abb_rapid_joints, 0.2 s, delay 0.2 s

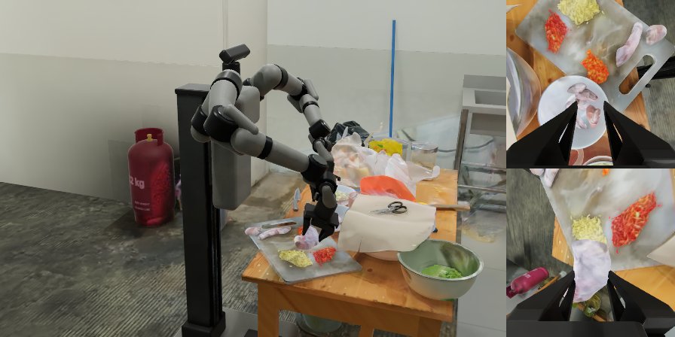R joints -60 64 -73 -104 -2 12 -81, 384 -247 112, -36 4 -93, 90 29 -34, 46. L joints -40 66 -67 -138 4 34 -44, 339 48 110, -4 -46 -89, -98 18 -5, 41. Torso joints 600. Base. Camera 736 -1678 865, -33 88 -34, 94 35 0
T_ROB_R: MoveAbsJ [-60.2,64.4,-73.3,-104.2,-2.4,12.0,-81.0], vmax, fine, tool0;
T_ROB_R: g_MoveTo 46.3;
T_ROB_L: MoveAbsJ [-39.8,66.4,-67.4,-137.7,3.6,34.2,-44.4], vmax, fine, tool0;
T_ROB_L: g_MoveTo 41.1;
Set_torso [600.0];
Set_base [0.0,0.0,0.0];

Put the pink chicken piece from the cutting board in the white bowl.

T_ROB_R: MoveAbsJ [-62.1,63.6,-75.5,-102.8,-1.2,11.5,-80.1], vmax, fine, tool0;
T_ROB_R: g_MoveTo 40.3;
T_ROB_L: MoveAbsJ [-44.1,60.3,-73.8,-136.3,-1.1,31.6,-49.5], vmax, fine, tool0;
T_ROB_L: g_MoveTo 46.5;
